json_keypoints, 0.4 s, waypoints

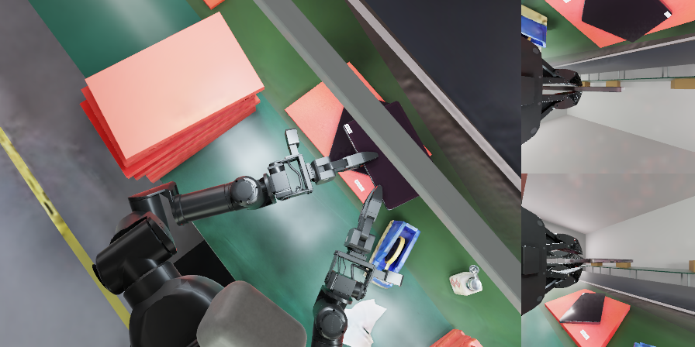R 532 36 266, 86 51 0, 0 0 -100, 33. L 583 111 265, 93 -36 0, 0 0 100, 10. Camera 180 71 1395, 12 16 -98, 79 -61 0
{"right": {"points": [429.2, -25.2, 265.8, 532.2, 36.4, 292.4, 532.3, 36.2, 239.3]}, "left": {"points": [471.3, 154.1, 265.6, 583.2, 110.6, 280.3, 583.2, 110.6, 250.5]}}

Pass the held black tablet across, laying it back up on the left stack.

{"right": {"points": [429.0, -25.3, 265.7, 531.6, 37.0, 292.7, 531.5, 37.1, 238.3]}, "left": {"points": [467.0, 200.6, 257.8, 578.6, 162.6, 282.6, 581.1, 162.4, 262.7]}}
